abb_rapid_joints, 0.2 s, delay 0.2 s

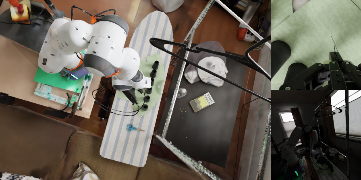R joints 2 40 -6 -148 -25 190 -36, 379 4 180, 2 0 -100, -85 53 -2, 1. Camera 435 -202 1425, -5 15 -99, 95 30 0
MoveAbsJ [2.1,39.9,-6.2,-147.9,-25.5,190.1,-36.3], vmax, fine, tool0;
g_MoveTo 0.7;

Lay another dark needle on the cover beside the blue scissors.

MoveAbsJ [-10.2,37.2,-5.9,-148.3,-35.0,186.8,-47.9], vmax, fine, tool0;
g_MoveTo 0.0;
